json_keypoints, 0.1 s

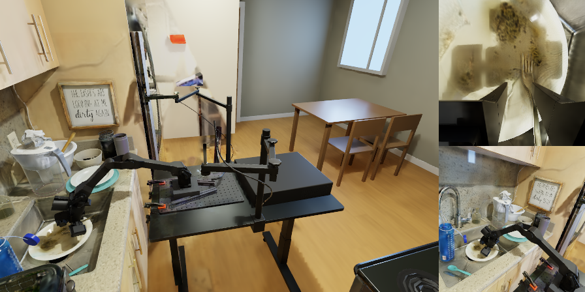R 576 72 58, 43 -20 -88, 33 -87 36, 34. Camera 62 1079 936, -21 -87 -45, -97 23 0
{"arm": {"points": [523.7, 96.5, 163.0, 566.7, 95.5, 47.8, 584.5, 48.9, 67.3]}}

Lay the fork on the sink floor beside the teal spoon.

{"arm": {"points": [520.3, 79.6, 155.3, 563.3, 78.9, 40.0, 581.2, 31.7, 59.8]}}
